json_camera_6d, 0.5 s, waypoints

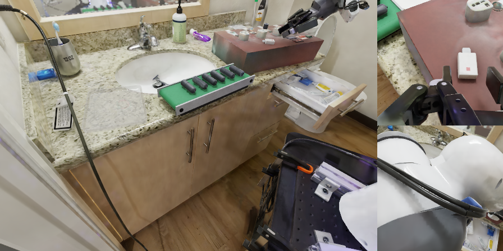R 358 -354 690, -79 40 46, 7 -69 72, 41. Camera 354, 4 -71 -70
{"arm": {"position": [0.358, -0.354, 0.690], "rotation": [-0.604, -0.606, -0.518, 0.071, -0.689, 0.722], "gripper": 0.041}}

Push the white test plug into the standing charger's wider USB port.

{"arm": {"position": [0.333, -0.343, 0.711], "rotation": [-0.605, -0.609, -0.513, 0.089, -0.693, 0.716], "gripper": 0.042}}
